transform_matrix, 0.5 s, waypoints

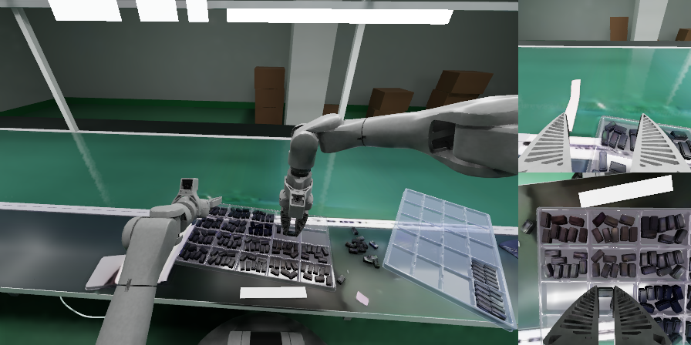R 385 -86 52, 0 0 -100, 15 99 0, 25. L 510 241 86, 87 2 -49, 1 -100 -2, 119. Base. Camera -119 24 600, 85 1 -53, 2 -100 1
right matrix: -0.988 0.153 -0.003 0.385 0.153 0.988 0.002 -0.086 0.003 0.002 -1.000 0.052; gripper: 0.025
left matrix: 0.490 0.012 0.872 0.510 -0.007 -1.000 0.018 0.241 0.872 -0.015 -0.490 0.086; gripper: 0.119
base: 0.000 0.000 0.000

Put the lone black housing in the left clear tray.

right matrix: -0.987 0.161 0.001 0.396 0.161 0.987 -0.006 -0.064 -0.002 -0.006 -1.000 0.050; gripper: 0.020
left matrix: 0.490 0.013 0.872 0.510 -0.008 -1.000 0.019 0.241 0.872 -0.016 -0.490 0.086
base: 0.000 0.000 0.001
